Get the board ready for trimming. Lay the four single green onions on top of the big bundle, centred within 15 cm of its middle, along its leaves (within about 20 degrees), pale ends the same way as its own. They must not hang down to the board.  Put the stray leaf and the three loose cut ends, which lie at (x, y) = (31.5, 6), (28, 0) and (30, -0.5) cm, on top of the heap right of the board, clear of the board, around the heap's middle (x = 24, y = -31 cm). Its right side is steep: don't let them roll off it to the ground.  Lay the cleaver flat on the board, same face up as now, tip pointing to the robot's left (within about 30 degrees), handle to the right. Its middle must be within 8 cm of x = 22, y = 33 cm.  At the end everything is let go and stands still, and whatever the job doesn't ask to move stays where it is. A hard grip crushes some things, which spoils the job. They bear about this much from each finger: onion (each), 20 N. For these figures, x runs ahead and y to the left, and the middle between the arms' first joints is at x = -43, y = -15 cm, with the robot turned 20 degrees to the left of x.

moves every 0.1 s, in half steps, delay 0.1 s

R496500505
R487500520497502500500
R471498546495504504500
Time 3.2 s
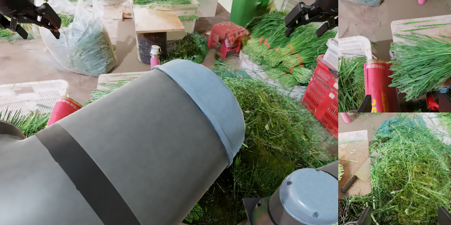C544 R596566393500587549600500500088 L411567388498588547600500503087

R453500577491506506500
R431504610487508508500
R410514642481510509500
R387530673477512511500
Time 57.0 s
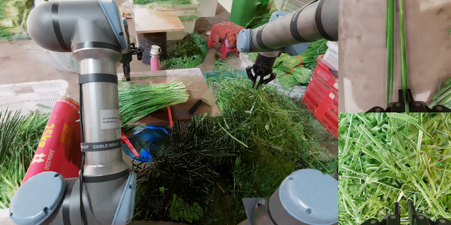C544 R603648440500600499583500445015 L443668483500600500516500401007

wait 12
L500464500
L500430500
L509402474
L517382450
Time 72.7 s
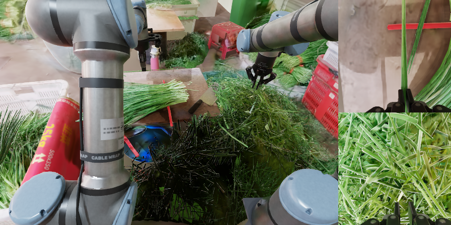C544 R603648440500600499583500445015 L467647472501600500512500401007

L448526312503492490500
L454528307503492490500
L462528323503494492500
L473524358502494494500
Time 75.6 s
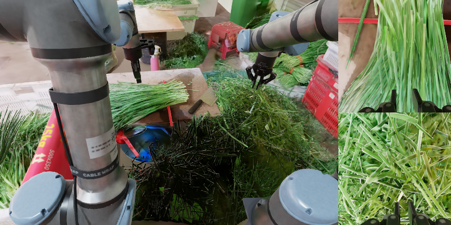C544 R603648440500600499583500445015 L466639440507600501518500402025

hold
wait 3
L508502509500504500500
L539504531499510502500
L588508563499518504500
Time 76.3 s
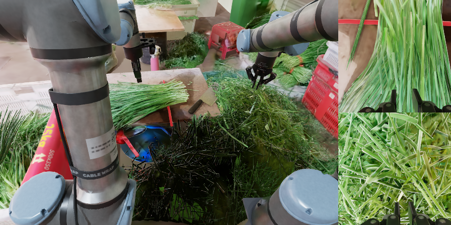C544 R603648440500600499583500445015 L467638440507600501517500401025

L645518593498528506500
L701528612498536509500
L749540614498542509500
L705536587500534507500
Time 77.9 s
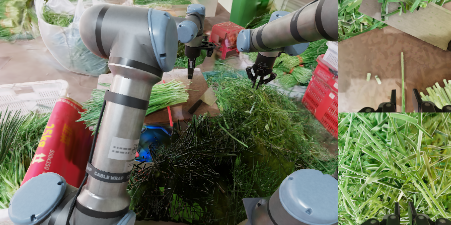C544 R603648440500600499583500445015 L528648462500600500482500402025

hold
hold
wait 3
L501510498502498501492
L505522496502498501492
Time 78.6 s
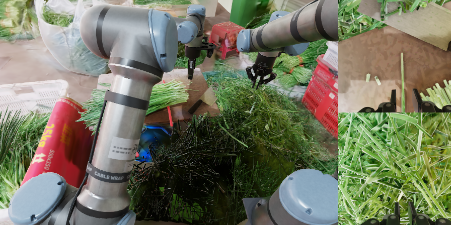C544 R603648440500600499583500445015 L528649462500600499482499402025

L508534496500496500492
L512542494
L512540494
L511540496
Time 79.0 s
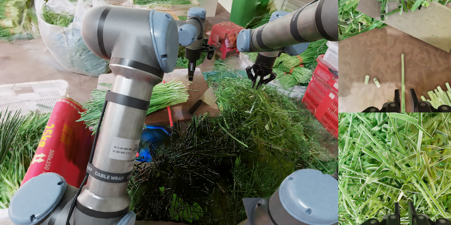C544 R603648440500600499583500445015 L529652462500600500483500401017

L508538496
L505538496
L504538498
L502536497
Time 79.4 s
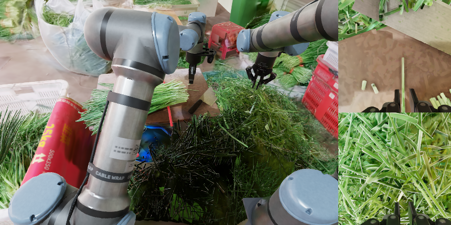C544 R603648440500600499583500445015 L529656462500600500484500401017

L501532498
L501524498
L501522498
L501522498
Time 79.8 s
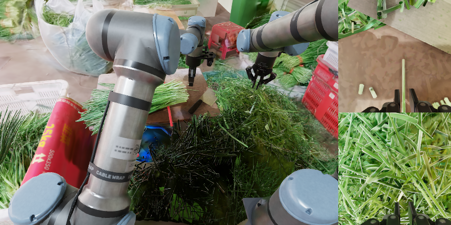C544 R603648440500600499583500445015 L529660462500600500484500401017

L503522500
L503520500
L503520500
L501518498
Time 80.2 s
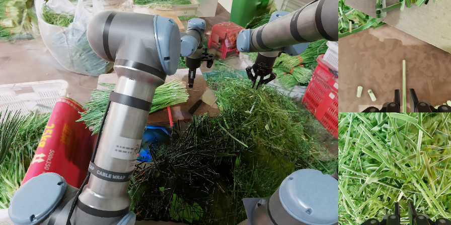C544 R603648440500600499583500445015 L529662462500600500484500401017

L501516498
L501516498
L501514498
L501512498
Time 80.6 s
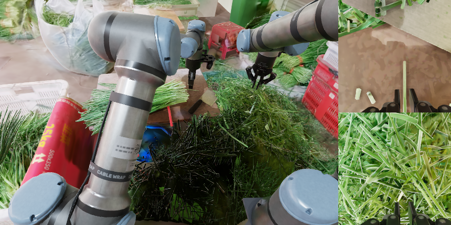C544 R603648440500600499583500445015 L529664462500600500484500401017

L501512498
L501510498
L501510498
L501510498
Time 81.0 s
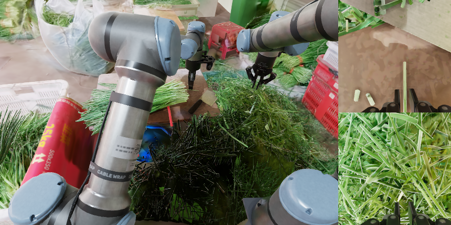C544 R603648440500600499583500445015 L529665462500600500484500401017

L501510498
L501512498
L501512498
L501512498
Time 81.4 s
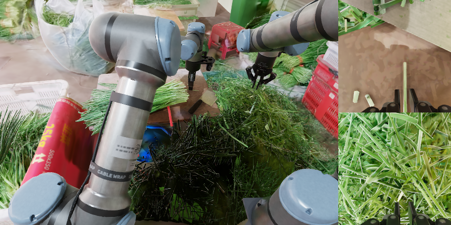C544 R603648440500600499583500445015 L529666462500600500484500401017

L501510498
L501508498
L501506498
L501504498
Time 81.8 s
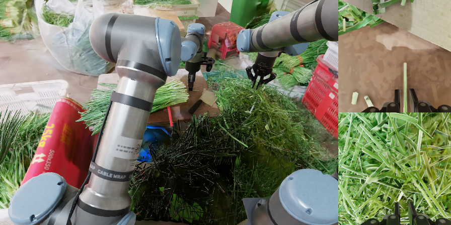C544 R603648440500600499583500445015 L529667462500600500484500401017

L503504500
hold
hold
hold
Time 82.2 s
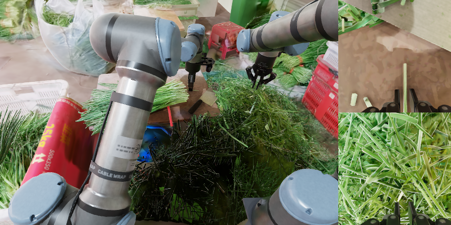C544 R603648440500600499583500445015 L530668462500600499484499401017

hold
L500498500502498501491
L499496502502498501491
L499498502502500501491
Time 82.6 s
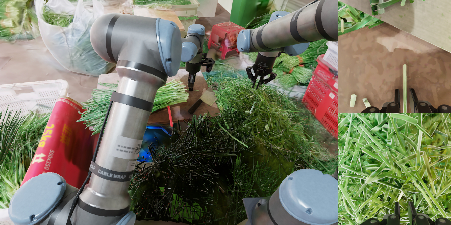C544 R603648440500600499583500445015 L530668461500600499484499401017

L497498500
hold
hold
hold
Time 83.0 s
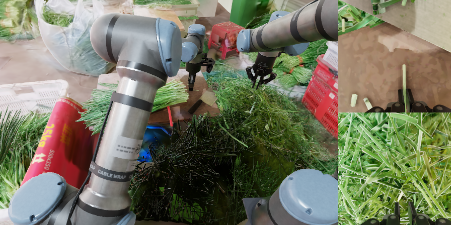C544 R603648440500600499583500445015 L530668462499600500484500401007

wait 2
L502498501501500498509
L500498500500498500509
L502498501498498499509
L502500501498498499509
L500500500
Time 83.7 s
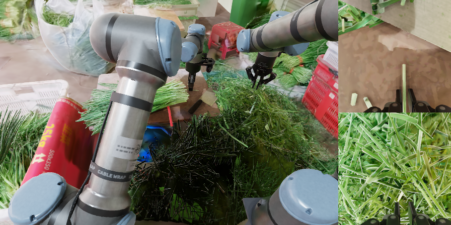C544 R603648440500600499583500445015 L530668462500600500484500401012

hold
hold
hold
L500504500500500500490
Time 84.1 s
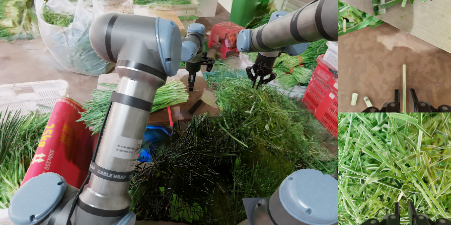C544 R603648440500600499583500445015 L530667462500600500485500401017

L500504500500500500490
L500504500500502500490
hold
L500502500502502501495
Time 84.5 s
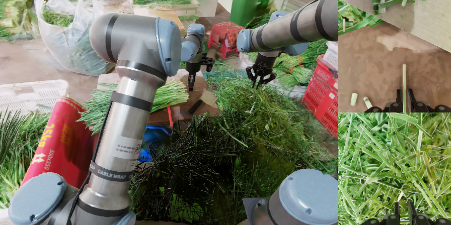C544 R603648440500600499583500445015 L530668462500600500485500401009

hold
hold
hold
hold
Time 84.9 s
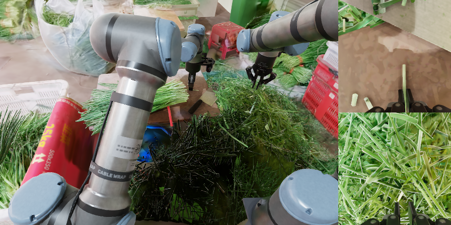C544 R603648440500600499583500445015 L530668462500600500484500401007

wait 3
L502482504
L503466510
L505424524
L507384538
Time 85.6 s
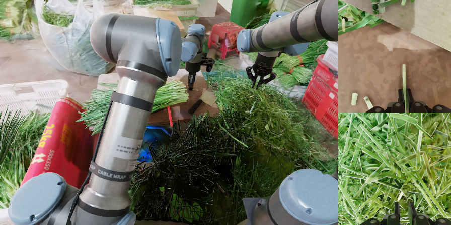C544 R603648440500600499583500445015 L530667462499600500484500401007

L507354535
L504334525
L482342507
L462354491
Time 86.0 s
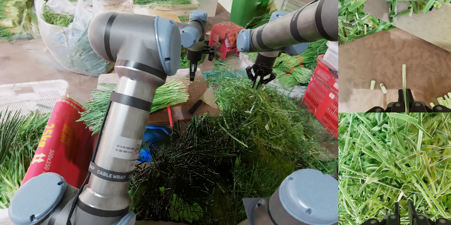C544 R603648440500600499583500445015 L530652466499600500484500401007

L462392487
L468426489
L480458493
L488476496
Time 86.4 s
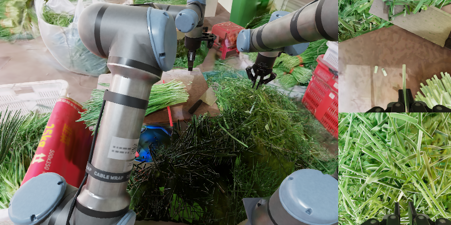C544 R603648440500600499583500445015 L527639465499600500484500401007

L494486498
L496492499
L500496500
hold
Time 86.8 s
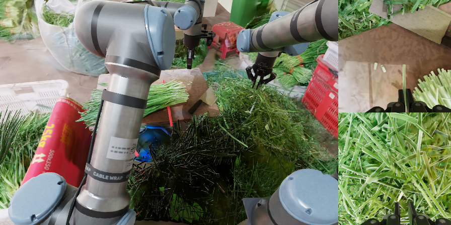C544 R603648440500600499583500445015 L525636464500600500484500401007

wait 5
L502504501
L501504498
hold
hold
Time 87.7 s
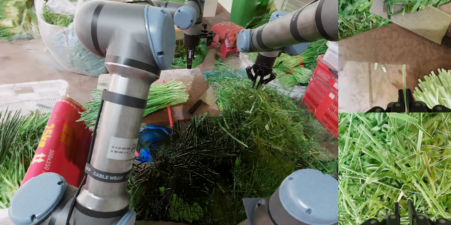C544 R603648440500600499583500445015 L526636464500600500484500401007

hold
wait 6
L489500502501496498500
L460508497500492497500
L417520488499482494500
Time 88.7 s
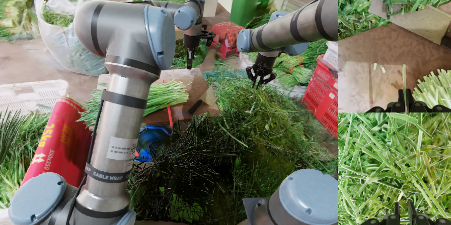C544 R603648440500600499583500445015 L525637464500600500484500401007

L369534475499474494500
L330548454499466492500
L306558433500460490500
L298564413500458490500
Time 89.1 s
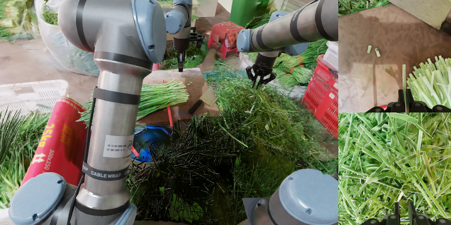C544 R603648440500600499583500445015 L512640461502600500493500400007

L308564400500458490500
L335558400500462493500
L374546414500470493500
L418530439501480496500
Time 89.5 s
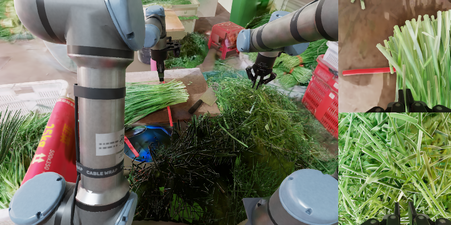C544 R603648440500600499583500445015 L489648451506600500510500401007

L453518463500488497500
L474510481501494498500
L489506492
L494502498
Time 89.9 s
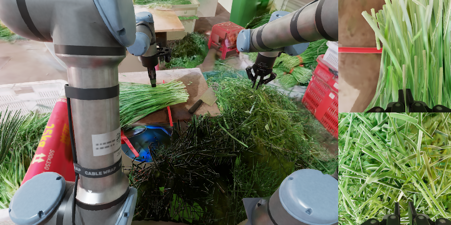C544 R603648440500600499583500445015 L482650445507600501517500401007

hold
hold
L499500502500500500509
L500500500500500500509
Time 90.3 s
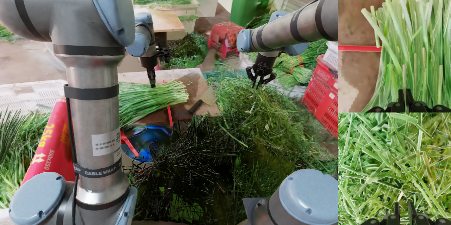C544 R603648440500600499583500445015 L481651445508600502517500401007

L500466500500500500509
L500430500500500500509
L470400497500500500540
L436380495500500500540
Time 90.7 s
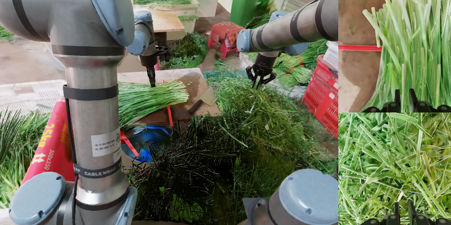C544 R603648440500600499583500445015 L481648445508600502517500401015

L409372492500500500540
L388368490500500500540
L378368490500500500540
L372368488500500500540
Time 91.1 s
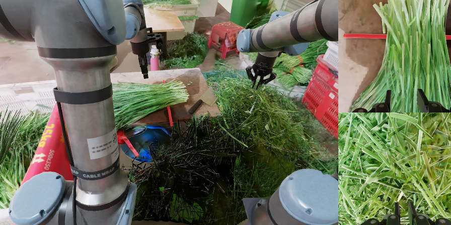C544 R603648440500600499583500445015 L472633444508600502517500402045

L403398490500500500536
L401398489500500500533
L400396491500500500528
L388386490500500500517
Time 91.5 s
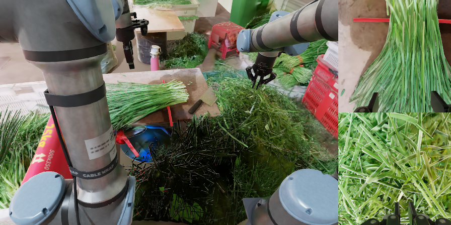C544 R603648440500600499583500445015 L458619443508600502518500402077

L381378489500502500505
L375372487
L372368488
L403398490
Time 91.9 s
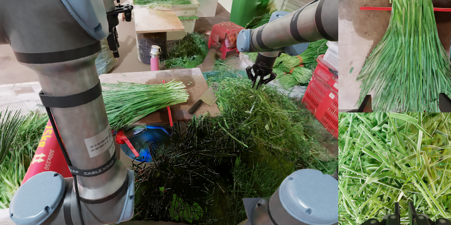C544 R603648440500600499583500445015 L444605442508600502517500401088

L433430493
L462460494
L482480497
L491490498
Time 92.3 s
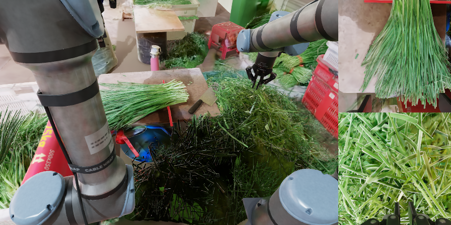C544 R603648440500600499583500445015 L435595441508600502517500401088

L496494499
hold
hold
hold
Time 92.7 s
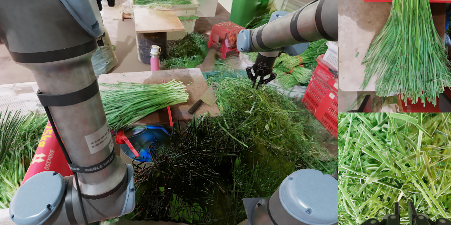C544 R603648440500600499583500445015 L434594441508600502517500401088

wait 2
R495502504500502500500
R482502514500506500500
R462506531501514498500
R435508554501520498500
R406512573500530500500
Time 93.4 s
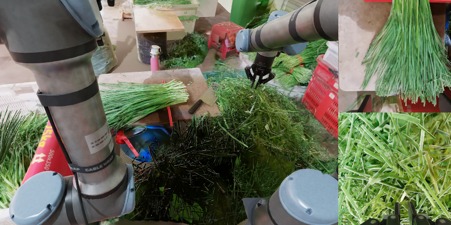C544 R601648441500600500582500443015 L434594441508600502517500401088

R379516590500536500500
R352522599500544500500
R328526604500548500500
R307532606500552500500
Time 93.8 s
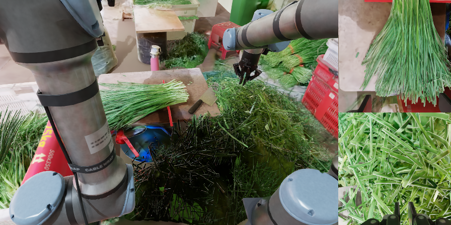C544 R588650451500600500573500432015 L434594441508600502517500401088

R292536603500556500500
R281542594500558500500
R277544583500558500500
R279546570500556500500
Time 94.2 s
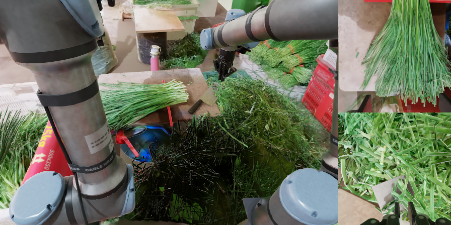C544 R565654464500600500556500417015 L434594441508600502517500401088

R287546556500552500500
R303544544500546500500
R325540532500540500500
R356534523500532500500
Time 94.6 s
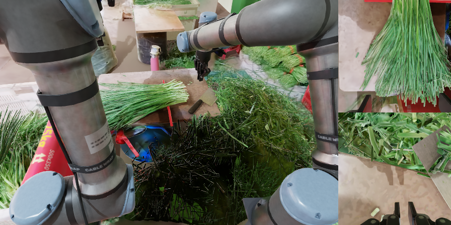C544 R539659471500600500536500407015 L434594441508600502517500401088

R392526515500524500500
R430518508500516500500
R459512505500510500500
R479508502
